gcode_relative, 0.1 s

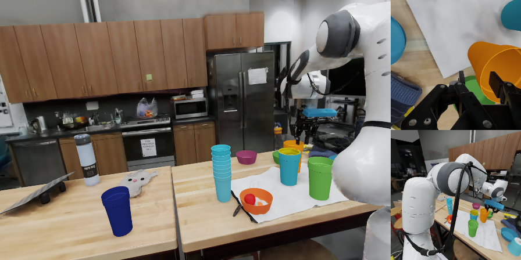R 550 -275 148, -1 9 -100, 18 98 8, 43. Camera -215 454 491, 94 -24 -24, -27 -96 -9

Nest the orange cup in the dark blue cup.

G91 G1 X0.0 Y0.0 Z0.0 A0.3 B-0.2 C-0.2 S33.4
